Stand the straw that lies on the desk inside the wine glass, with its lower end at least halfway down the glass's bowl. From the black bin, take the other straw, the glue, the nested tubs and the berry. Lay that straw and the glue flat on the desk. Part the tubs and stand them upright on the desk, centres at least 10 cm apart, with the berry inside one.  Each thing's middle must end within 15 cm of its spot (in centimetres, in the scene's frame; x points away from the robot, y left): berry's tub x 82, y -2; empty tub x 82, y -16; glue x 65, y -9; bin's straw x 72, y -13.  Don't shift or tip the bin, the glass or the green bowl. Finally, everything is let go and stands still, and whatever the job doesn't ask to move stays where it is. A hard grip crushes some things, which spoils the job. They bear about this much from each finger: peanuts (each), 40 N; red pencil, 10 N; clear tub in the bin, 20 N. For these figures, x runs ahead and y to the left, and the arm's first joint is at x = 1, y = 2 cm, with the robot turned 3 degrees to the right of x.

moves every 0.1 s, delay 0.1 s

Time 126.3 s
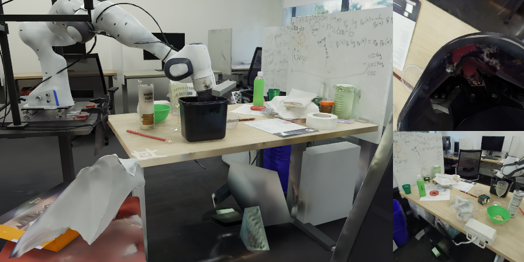C515 R516586557521598503442514420039e394478574

R473450498499519515490
R475449499499520516490
R478449501499521516490
R484449503499522515490
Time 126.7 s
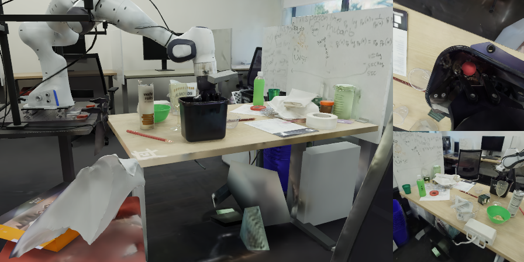C515 R510572555505600499426503433039e394471577

R488448502499523515490
R492441504499519512490
R497433507499515509490
R504438527499509504490
